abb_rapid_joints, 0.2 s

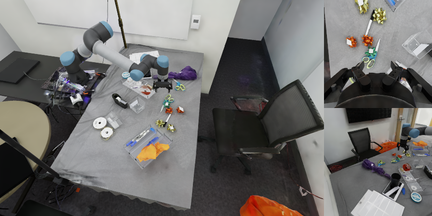R joints -196 -40 55 -104 -90 64, 808 -99 155, -1 0 -100, -98 -17 1, 85. Camera 978 -942 1078, -12 59 -80, 98 21 0
MoveAbsJ [-196.4,-40.3,54.5,-104.1,-90.2,63.7], vmax, fine, tool0;
g_MoveTo 84.9;

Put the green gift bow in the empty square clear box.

MoveAbsJ [-195.4,-30.0,46.5,-106.3,-90.2,70.1], vmax, fine, tool0;
